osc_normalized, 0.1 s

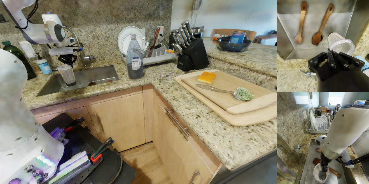R 412 506 231, 10 22 -97, -79 61 6, 6. Camera 53 -431 516, 65 53 -55, 59 -80 -7

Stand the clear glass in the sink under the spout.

[-0.002, 0.069, -0.058, 0.002, -0.034, 0.013, 1.00]
